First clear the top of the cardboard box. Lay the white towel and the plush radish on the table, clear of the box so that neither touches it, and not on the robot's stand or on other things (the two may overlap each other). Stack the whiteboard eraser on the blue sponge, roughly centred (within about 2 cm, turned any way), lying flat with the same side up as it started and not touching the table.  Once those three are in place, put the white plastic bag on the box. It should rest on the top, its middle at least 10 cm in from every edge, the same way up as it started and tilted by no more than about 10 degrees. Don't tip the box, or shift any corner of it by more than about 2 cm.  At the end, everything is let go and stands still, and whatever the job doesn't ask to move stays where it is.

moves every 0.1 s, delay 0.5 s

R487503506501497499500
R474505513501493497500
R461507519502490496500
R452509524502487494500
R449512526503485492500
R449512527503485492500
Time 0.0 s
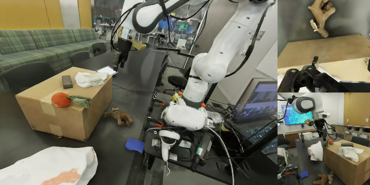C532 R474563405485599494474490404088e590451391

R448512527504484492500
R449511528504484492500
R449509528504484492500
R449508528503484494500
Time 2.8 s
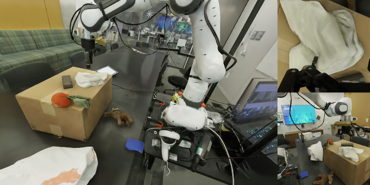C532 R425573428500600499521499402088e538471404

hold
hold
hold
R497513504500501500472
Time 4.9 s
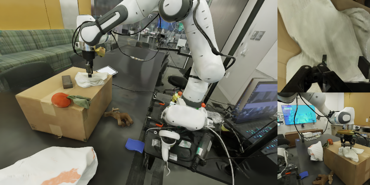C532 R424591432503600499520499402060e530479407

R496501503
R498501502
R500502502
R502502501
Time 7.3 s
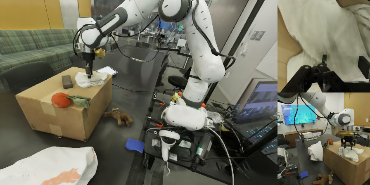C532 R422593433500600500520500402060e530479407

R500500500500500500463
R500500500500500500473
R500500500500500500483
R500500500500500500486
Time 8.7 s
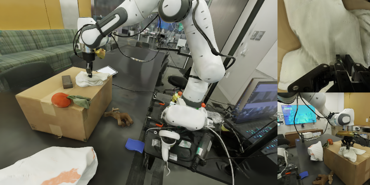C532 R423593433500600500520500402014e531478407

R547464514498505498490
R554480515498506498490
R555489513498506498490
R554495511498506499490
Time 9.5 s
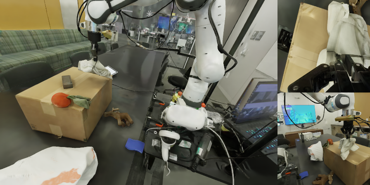C532 R436563440500600502514502401014e546464404

R546507510498506502490
R544511510498507503490
R542514510498507503490
R541516510498506503490
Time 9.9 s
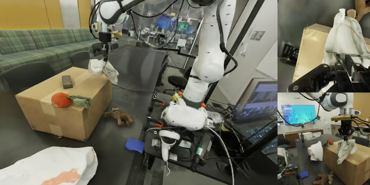C532 R451563444502600502508501400014e556459403

R539520510499506502490
R536522510499506502490
R534524510499506502490
R531528510499506503490
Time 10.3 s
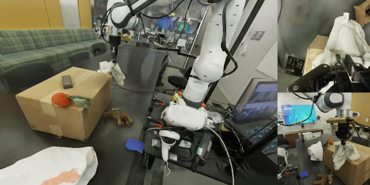C532 R465567449502600501502501400013e565455402

R529530511500506503490
R528532511500506502490
R524534510500506502490
R521536510500507502490
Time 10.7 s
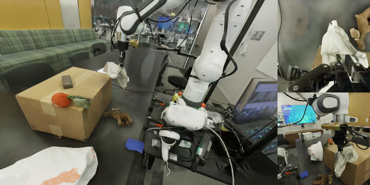C532 R477574452502600500495500400013e570454402

R518539510500507502490
R515543511499507501490
R512546511499507501490
R509548512499507501490
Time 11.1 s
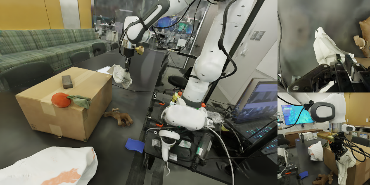C532 R488584455502600500489500401013e571453403

R506550512500507501490
R504551512500507501490
R503552511500506500490
R501553511500506500490
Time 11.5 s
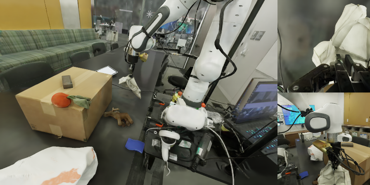C532 R495596456501600500483500401013e569455405

R500554510500506500490
R498555510500505501490
R495556508499503501490
R493557508
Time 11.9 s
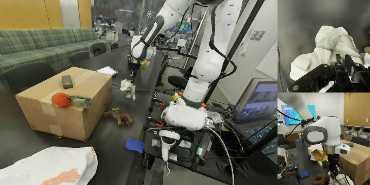C532 R499609457501600500476500403013e561458409

R490558508
R489559509
R488557508
R488552508
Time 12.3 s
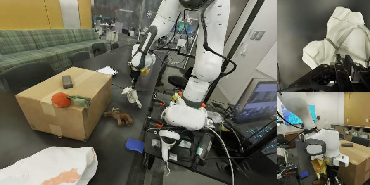C532 R503623458501600501470501405013e551465415

R488546507
R487534507
R487529506
R488524506
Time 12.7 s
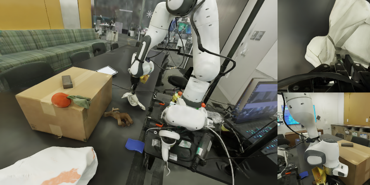C532 R503637458501600501469501405013e542473421

R489523505
R490522505
R490521504
R490520504
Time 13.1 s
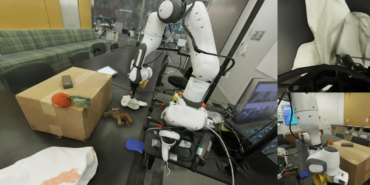C532 R503646458502600501469501405013e537481426

R490520504
R490519504
R490517504
R491514504
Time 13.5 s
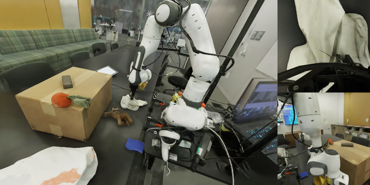C532 R503650459502600501469501405013e535484428

R491512504
R491510504
R491509503
R491509503
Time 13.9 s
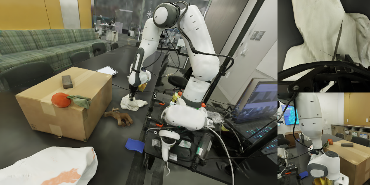C532 R503653459502600501469501405013e534486429

R492509503
R495507502
R497504501
hold
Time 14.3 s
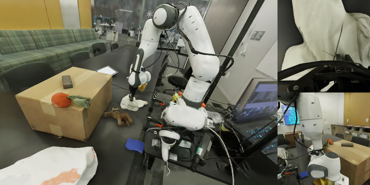C532 R502654459502600500470501405013e533488429

hold
R500498499
R501498499
R501498500
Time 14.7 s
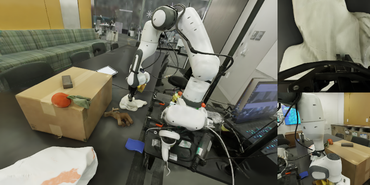C532 R500656460500600499470499404013e533489431

R501498500
R501498500
R501498500
R501498500
R501498500
R501498500
R501498500
R501498500
R501498500
R501498499
R502498499
R502499499
R502499499500501499533
R502499499500501500533
R501499499500501500532
R501500500500500500522
R500500500500500500513
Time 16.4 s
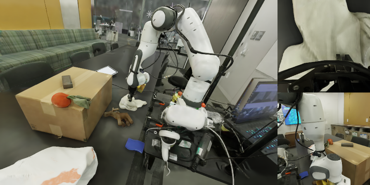C532 R500656460500600499471499404012e533490431

hold
hold
hold
hold
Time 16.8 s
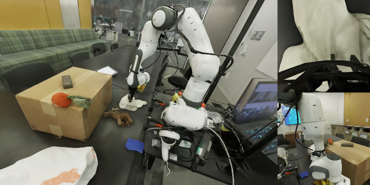C532 R501656460500600499470499405042e533489431

R499478500500500500540
R499456499500500500540
R496436495500497499539
R495423490500494499530
R490420480500490498520
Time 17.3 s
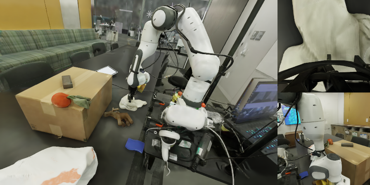C532 R501655460500600499470499405045e534488431

R488422473499487498511
R484429466499485498500
R481435463499485498500
R477442460500485498500
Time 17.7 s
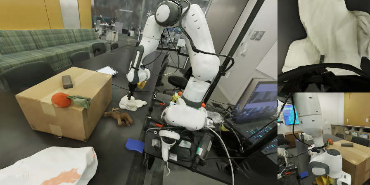C532 R498643461499600500472500404077e538480426

R473447459500486498500
R469453457501486498500
R466457456501486498500
R466464459501488498500
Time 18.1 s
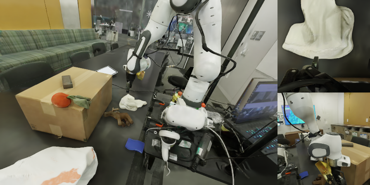C532 R491622452499600499486499401087e548466414

R467470464501489498500
R469475469501490498500
R469479471501491498500
R468481471501491498500
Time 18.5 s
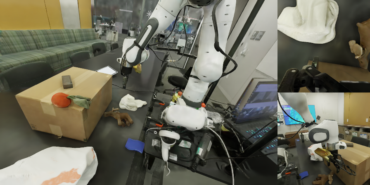C532 R482607439499600499502499400087e556459405

R468482471501491498500
R467482470501491498500
R466483469501491498500
R465484469501491497500
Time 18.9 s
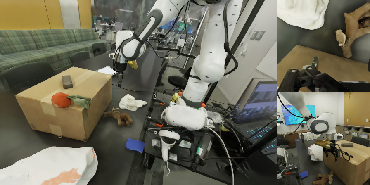C532 R473598427498600499513499401087e559457401

R464487469501490497500
R462489469502490497500
R462492469502490498500
R461494469502491498500
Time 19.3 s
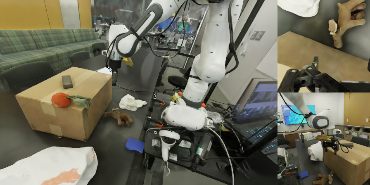C532 R464592417498600499523499403087e559457398

R461495469501491497500
R460496469501491497500
R459496469501490497500
R458497468502490498500
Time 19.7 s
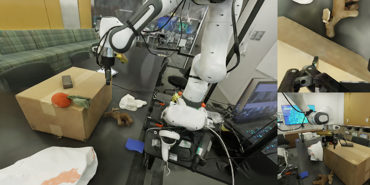C532 R456586406498600499533499406087e557458396

R458497468502490498500
R458498468502490498500
R458498468501489497500
R458499468501489497500
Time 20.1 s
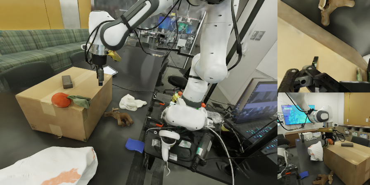C532 R447583395498600498542499409087e552460395

R457500468501490498500
R457500468502490498500
R458501469502491498500
R467503479502493498500
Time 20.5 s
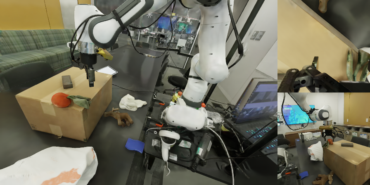C532 R437580384498600499550500413087e546463393

R469504482501495498500
R471504485501497498500
R472504485501498498500
R474504486
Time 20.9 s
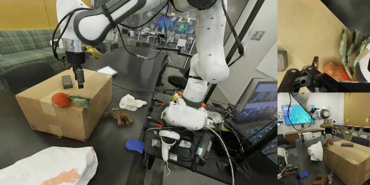C532 R428578374499600499558500418087e540468391

R477505488
R481505491
R483505494
R485505495
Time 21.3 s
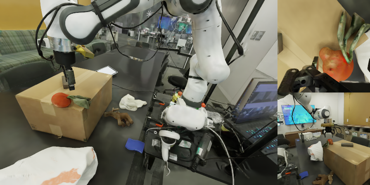C532 R422577367499600498560499420087e535472389

R486505495502501499500
R486505495503501499500
R486505495503502499500
R488505497502502498500
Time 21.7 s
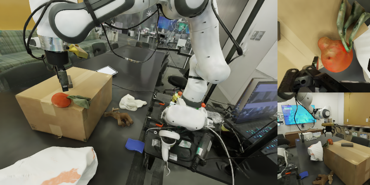C532 R418577363499600498562499421087e531475387

R490506499502502498500
R492506502502502498500
R493506502
R494506502
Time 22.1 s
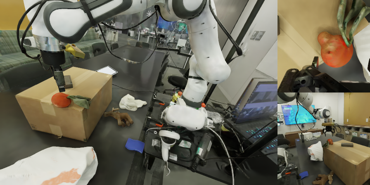C532 R415577361499600498562499422087e530477386

R494506502
R494505501
R495504501
R497502500
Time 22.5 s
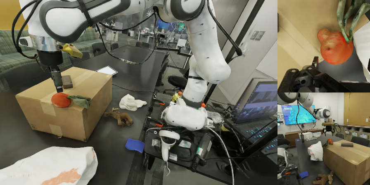C532 R414577360500600498562499421087e528479386

hold
hold
R501498500
R502498500
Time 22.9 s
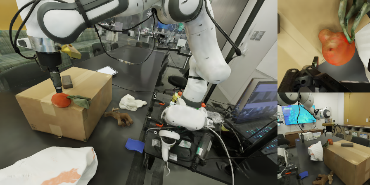C532 R413578361501600500561499421087e527481386

R502499501
R502499501
R502499501
R502499501
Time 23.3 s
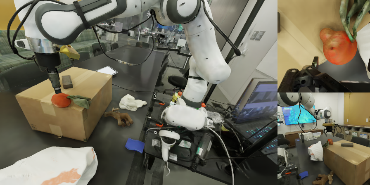C532 R412578361501600500560499420087e526482386

R502499501
R502499501
R502499501
R502499501
R502499501
R502499501
R502499501
R502500501
R502500501
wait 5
R500514499500497501500
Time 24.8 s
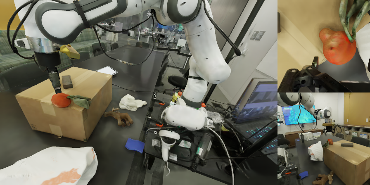C532 R413578361501600500561499420087e526481386

R500525498500494501500
R500532497500492501500
R497528497499493501500
R494526497499495502500
R492523497499496502500
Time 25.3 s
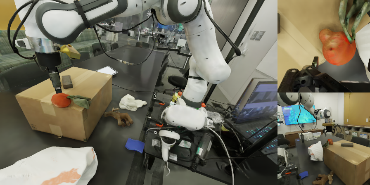C532 R414578361501600500561499420087e526481386

R491522497499497502500
R491520498499497502500
R490518498499497502500
R490517498499498502500
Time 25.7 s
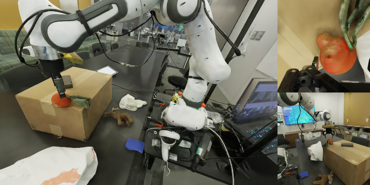C532 R416585361502600501564499423087e526482386

R490516498499498502500
R490516498499498502500
R491515498499498502500
R491512498499498502500
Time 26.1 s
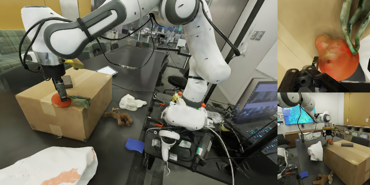C532 R416590361502600501565499424087e525483386

R491509499499498502500
R491507499499498502500
R491507499499498502500
R492506499
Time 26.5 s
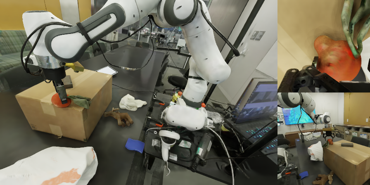C532 R416593361503600501565499424087e524484386

R493505499
R495502499
R496500499
R497498499
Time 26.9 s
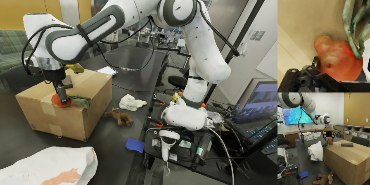C532 R415594360502600501566499424087e524485386

R498498499
hold
hold
hold
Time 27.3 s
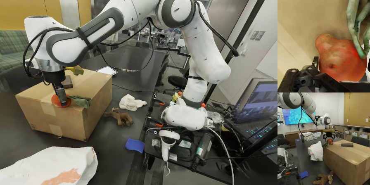C532 R414595360501600500566500425087e523486386

R502501500
hold
hold
hold
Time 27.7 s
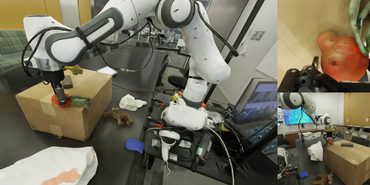C532 R413595360500600500566500425087e523486386

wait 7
R500499499500500500460
R500499499500500500460
R500499499500500500460
R501499500500500500460
R501500500500500500460
R501500500500500500460
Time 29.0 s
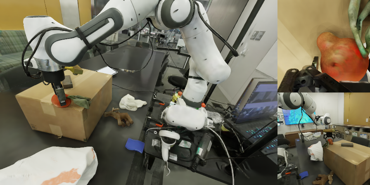C532 R413595360501600500566500425084e523486386

R503478503500501500460
R505457506
R517445519500508501490
R528441531499514501490
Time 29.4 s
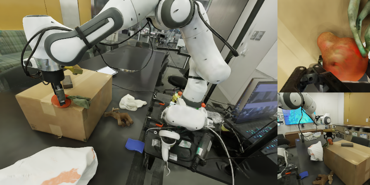C532 R413595360501600500566500425071e523486386

R538456540499518500490
R545473544499519499490
R548487543499519499490
R547498540499519500490
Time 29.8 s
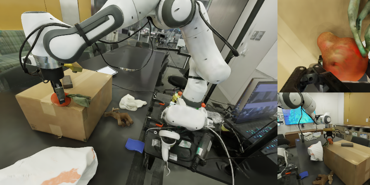C532 R413588361501600501566500425071e525483386

R544502537498520501490
R542504536498520502490
R541505536498520503490
R540506537499519503490
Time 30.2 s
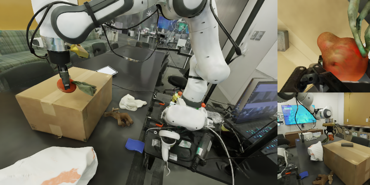C532 R421577373501600501554500416071e533474389

R540506536499519503490
R539508535499519503490
R538509535498520503490
R538509534498520504490
